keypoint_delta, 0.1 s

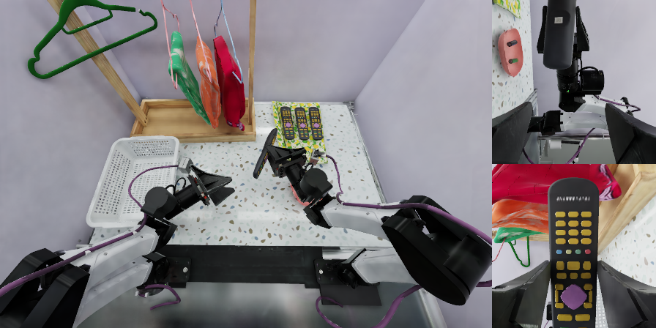R 88 524 329, -36 5 93, 12 99 0, 50. L -52 511 203, 82 -1 57, -2 -100 2, 84. Camera 703, 0 88 47, 100 0 0

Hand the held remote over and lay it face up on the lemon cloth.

R530509516454530470452445480 L498497500500504499500495501
